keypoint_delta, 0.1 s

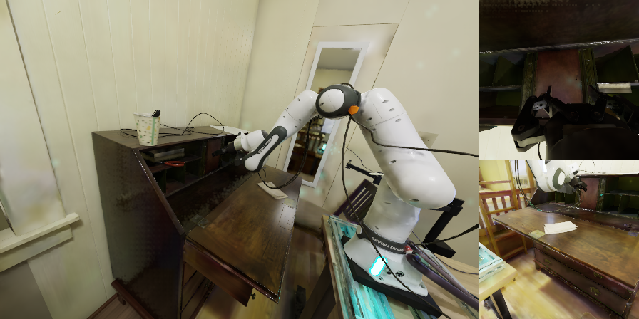R -92 292 887, -71 54 46, -54 0 -84, 88. Camera 435, 5 32 94, 99 -17 0

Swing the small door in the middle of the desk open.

R483503507500499501500499502
